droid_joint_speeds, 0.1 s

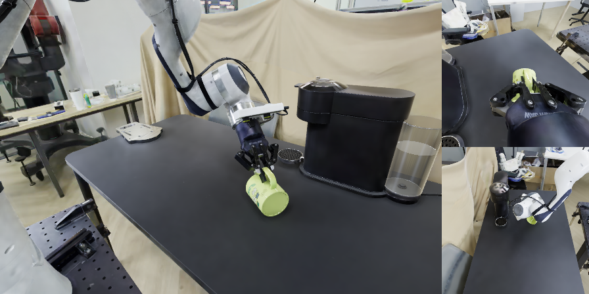R joints 7 41 -2 -101 -41 108 -35, 550 -106 98, -31 -68 -66, -91 41 1, 17. Camera 89 -421 472, 61 65 -45, 71 -71 -6

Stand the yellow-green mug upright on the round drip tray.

[-0.11, -0.23, 0.05, 0.04, 0.20, -0.06, -0.18, 1.00]
